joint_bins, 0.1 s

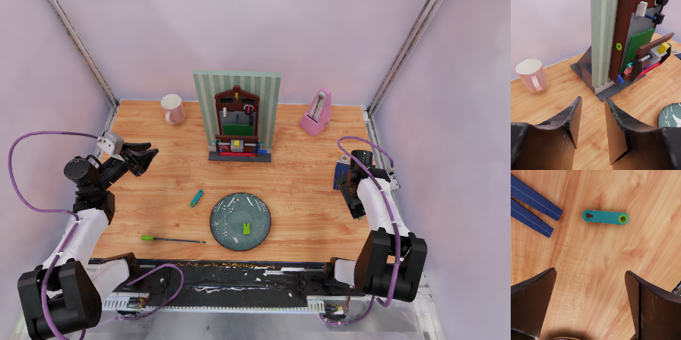R joints -9 76 51 -48 19 60, 250 -376 96, 21 -37 -90, -94 -32 -9, 84. L joints 15 60 28 37 52 -3, 333 252 255, 80 -60 4, -60 -80 0, 29. Camera -120 -49 917, 50 -1 -86, 1 -100 2

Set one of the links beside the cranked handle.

126 131 126 131 129 127 255 128 128 128 128 128 128 86
